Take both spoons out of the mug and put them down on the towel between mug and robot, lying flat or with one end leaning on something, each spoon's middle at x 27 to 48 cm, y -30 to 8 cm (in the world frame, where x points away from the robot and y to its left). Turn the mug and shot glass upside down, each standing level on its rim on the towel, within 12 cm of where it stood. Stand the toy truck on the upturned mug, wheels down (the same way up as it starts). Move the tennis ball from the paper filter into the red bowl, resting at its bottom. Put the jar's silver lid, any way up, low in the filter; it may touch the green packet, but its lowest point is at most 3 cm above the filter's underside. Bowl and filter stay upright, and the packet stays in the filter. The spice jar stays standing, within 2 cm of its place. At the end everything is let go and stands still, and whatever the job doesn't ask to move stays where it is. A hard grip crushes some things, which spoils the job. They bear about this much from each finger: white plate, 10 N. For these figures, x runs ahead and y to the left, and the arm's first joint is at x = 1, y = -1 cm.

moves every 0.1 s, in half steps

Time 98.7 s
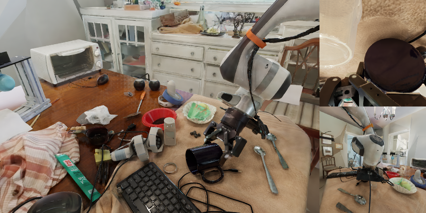C531 R539619365447576462539483410083e614473336

R503438505502504484490
R505428504504508472490
R507424498505510466490
R506424493506512464490
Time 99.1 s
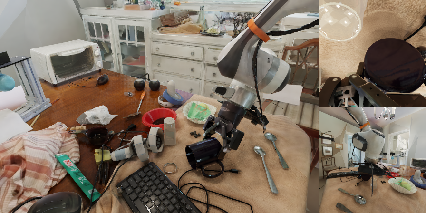C531 R539614367457584466536481409083e616470333

R510430493504512464490
R514438494505514462490
R518444497505514460490
R517448499507516460490
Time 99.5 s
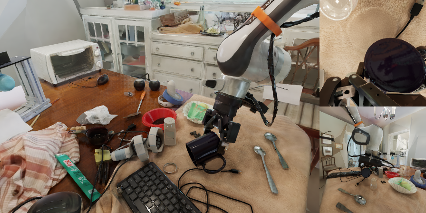C531 R540609367474592471528478406083e619468329

R517450499508516458490
R518452497506516456490
R519454497505516454490
R521454500505518452490
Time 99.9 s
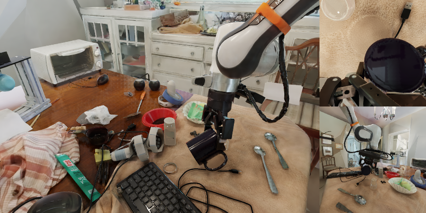C531 R541605367492597476518478404083e619467327

R522460504506518448490
R521466508507518446490
R520474510509518444490
R519480514512516443490
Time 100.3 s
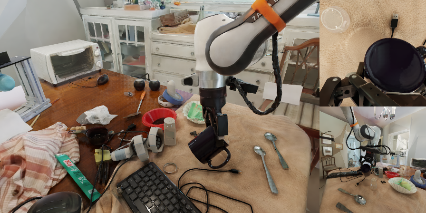C531 R542602366513597479507478403083e615469326

R518484516512516441490
R518484518514516442490
R519484522514516442490
R518484524515516440490
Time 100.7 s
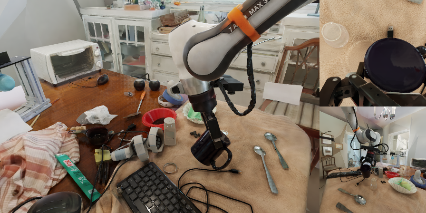C531 R543602366536591481497481402083e605475326

R518486524517516440490
R518488526517516438490
R516492525519516439490
R516494525519514439490
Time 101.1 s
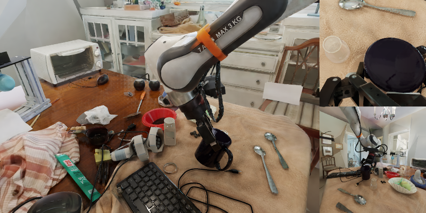C531 R545604366557580481487486402083e593486327

R515494527518514443490
R513494527520512445490
R511492526518510459490
R509490526514506471490
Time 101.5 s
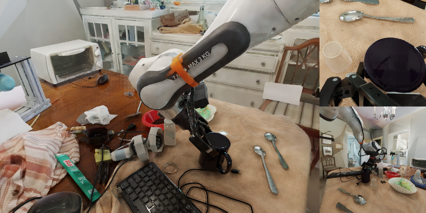C531 R545609367571568482481493402083e583499328

R510484524512504480490
R512482522513504485490
R514488523512506487490
R514488523512506489490e499508512
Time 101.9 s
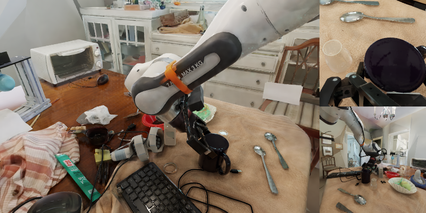C531 R545610367574565482481494402083e581502328

R516488523512506489490
R516488523511504491490
R516488523511504491490
R516488523511504491490
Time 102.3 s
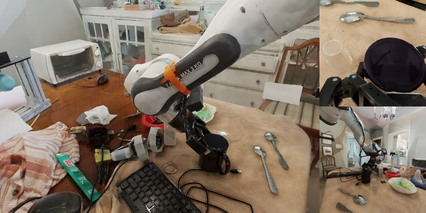C531 R544610367574565482481494402083e581503328

R517488521511504491490
R515488519508504492490
R513488512506504493490
R507488504
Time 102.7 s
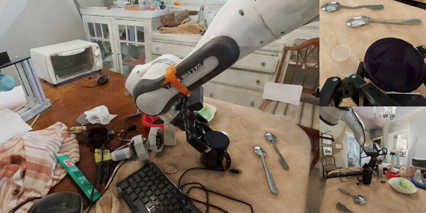C531 R547610371576563484479500402083e581504329

R502488494
R499488489
R496488491
R498490493
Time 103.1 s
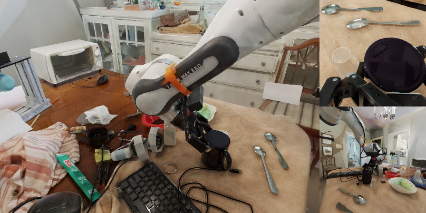C531 R547609370577562484479501402083e581504330

R499492496
R501494496
R501496496
R501496496
R501502496498500499490
R499510496494500498490
R499516496493500496490
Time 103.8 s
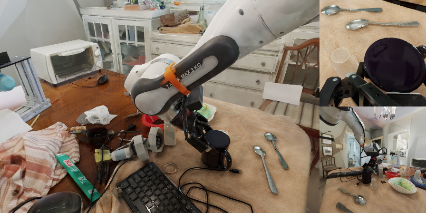C531 R547608370577562483479500402083e581504330

R497524497493500496490
R494526498493500496490
R494524500494500498490
R493522502494500500490
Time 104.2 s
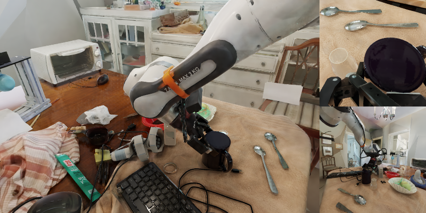C531 R547609369578560483479500402083e580506330

R493518502494500500490
R493518502494500500514
R493518502494500500506
R495518503494502500506
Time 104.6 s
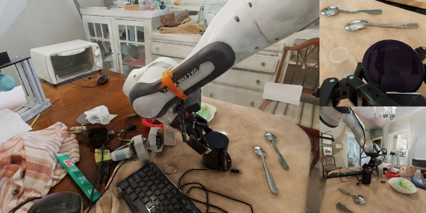C531 R547609369579559483479500402087e580507330

R496518501
R496514499
R497510497
R497504495
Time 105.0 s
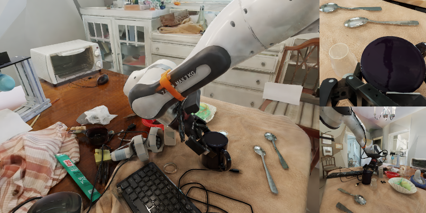C531 R546611370578559481478497402089e579509331

R497500495
R499498496
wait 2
R502472499
R502444499
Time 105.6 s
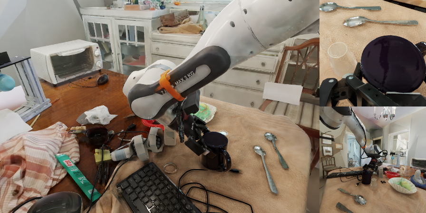C531 R546611369578559481478497402089e579509331

R502414501503500503500
R501392504505502505500
R502402515513510514500
R505422526521518522500
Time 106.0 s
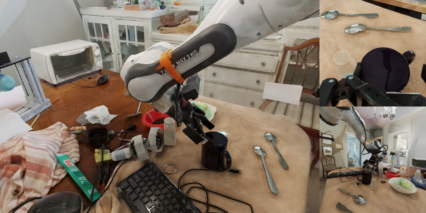C531 R543600370576562480476497403089e582503331

R510450532529526529500
R512472532533532532500
R515484529534534535500
R515490527533534536500
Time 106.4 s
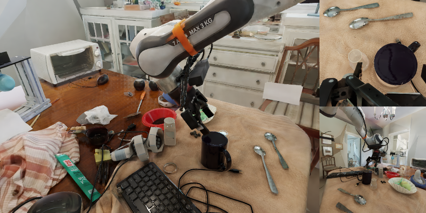C531 R541595376564574480465505406089e587494331

R516492525533534536500
R517492521533534536500
R517494521533536538460
R517494519531536538460
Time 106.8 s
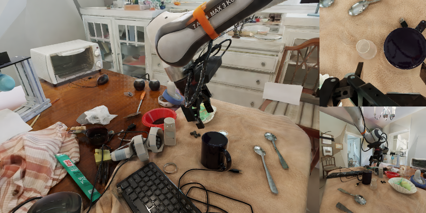C531 R540595382547587484450511414086e595484329

R517496519531536538460
R517496519531534538468
R517500519531534538477
R516502517530534540486
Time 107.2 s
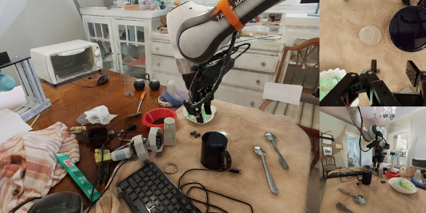C531 R538595389526596493432513427047e604476327

R516510517530534540495
R518514518530534540500
R518526518529532537500
R518536518529532537500
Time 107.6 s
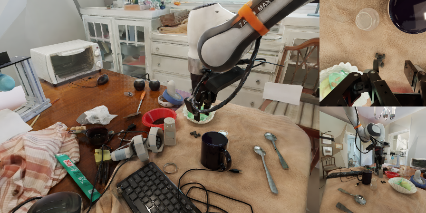C531 R537598395507600505419509442044e610472325

R517542515526528532500
R516540509522524527500
R515534504516518523500
R512526503515514519500
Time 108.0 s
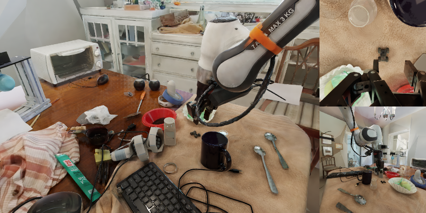C531 R537605398495599515412503452044e611471325

R510522503512512516500
R510520503511510512500
R508520502509508511500
R508520502509508511500
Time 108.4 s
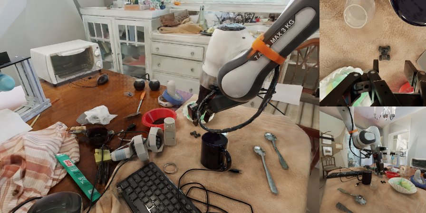C531 R537607399491598519410501456044e610472325

R508520502509508511500
R508518500508506508500
R507514496507504506500
R506508493505502505500
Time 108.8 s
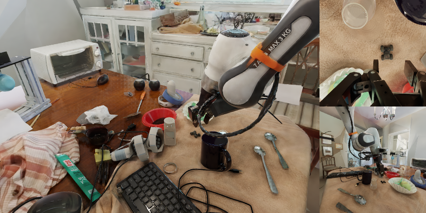C531 R538610401489597523409499459044e608473325

R505504491
R505502491
R507500491
R507500491
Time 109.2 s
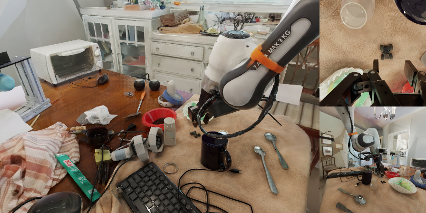C531 R537610401488596524409498459044e608473325

R507500490
R505500491
R504496493
R503494497
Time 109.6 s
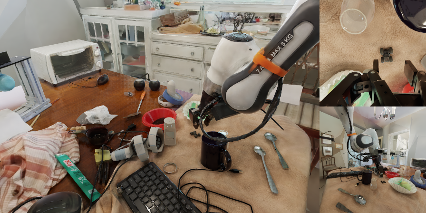C531 R538611399487596525409498459044e607473324

R502492501
R502492501
R502494501
R502496499
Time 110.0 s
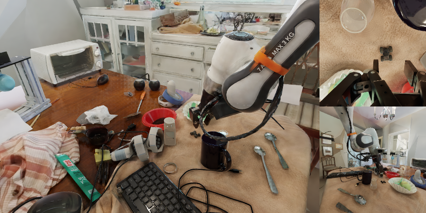C531 R538610400486596525409497460044e608473324

hold
hold
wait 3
R495522509499500496500
R489544516502500494500
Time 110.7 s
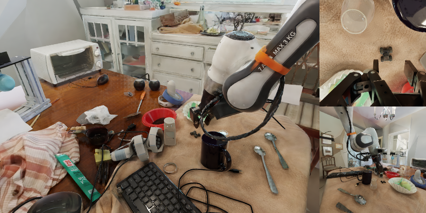C531 R538610399486596524409497460044e608472324

R489544518
R483556522
R478560527
R476560533
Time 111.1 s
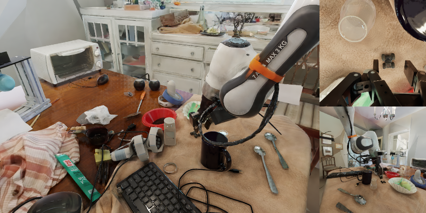C531 R539614399489596524408499460044e605475325

R476552533
R479548531
R478542527
R478540525
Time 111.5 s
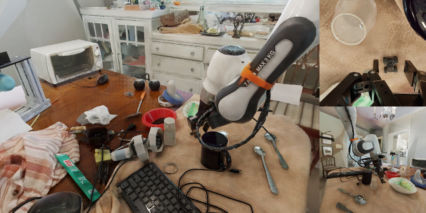C531 R538620401490596524408500461044e601478327

R481538524
R481538524
R481538522
R481536522
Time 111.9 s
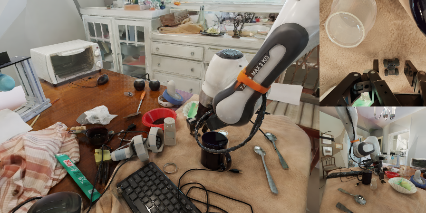C531 R537623402490596524408500461044e599480328

R482530520
R484524518
R485520517
R485520517
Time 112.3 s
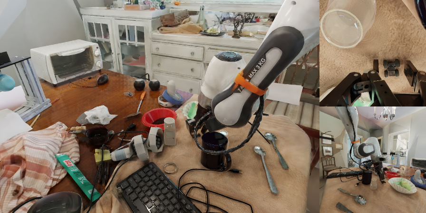C531 R537624403489596525408500460044e598482329

R487518515
R491514510
R494508507501500498460
R498502501500500500460
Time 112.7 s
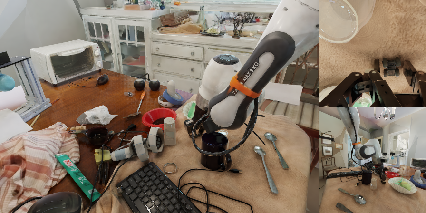C531 R535626405488596526409500460037e596484331

R501500496498500499460
R504500493499500498469
R504502493499500498476
R504502493499500498476
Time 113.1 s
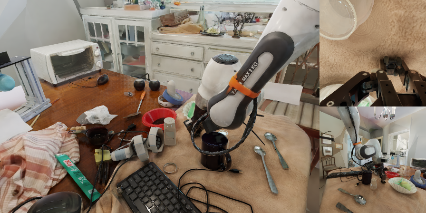C531 R535626405488596526409500460025e596484331

R504502493499500498476
R504502493
R504502493
R504502493
R504502493
R504502493
R504502493
R504502493
R504502493
R504502493
R506502493
R506502493
R506502493
R508476486
R510450478
R516414459498504499490
R520382443499508502490
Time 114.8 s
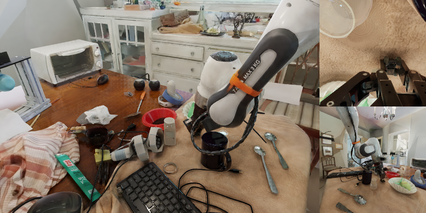C531 R535624404490596526409502459025e596483328

R530362423499514504490
R536358408497516503490
R542366395495518505490
R545376392494520507490
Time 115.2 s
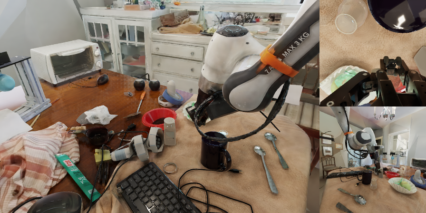C531 R536602394493595530407504464025e610471316

R548394383492522506490
R548412372490524507490
R544458381487520509490
R534492402484516512490
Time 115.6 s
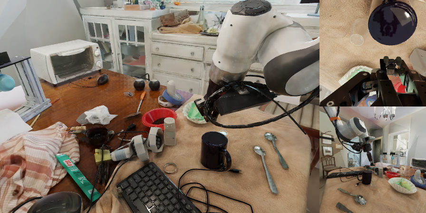C531 R541590380497595532404506473025e630462319

R525512426484512512490
R517518447489510509490
R511516462494508507490
R504514472496504505490
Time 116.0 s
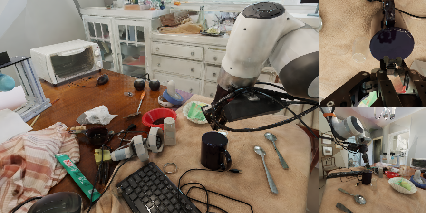C531 R544593373497596528403503477025e636461324

R500514479496504505490
R496516484498502508490
R495518488498504508490
R494522490498504508490
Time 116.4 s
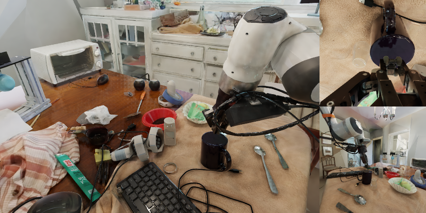C531 R545595371497596527403503477025e636461324

R493518494498504508490
R493512496500502506490
R492506498500500506490
R492502498498500506490
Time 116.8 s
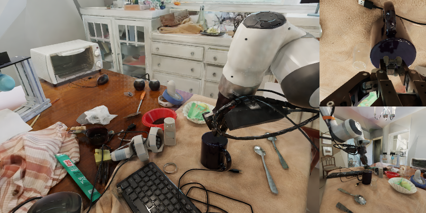C531 R545597371497596528402503478025e633462321

R490500497498500508490
R491500495498500508490
R495500496498500506490
R497502495
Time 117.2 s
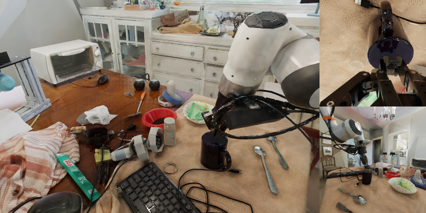C531 R544597371495596528402501478025e633462321

R499502496
hold
hold
hold
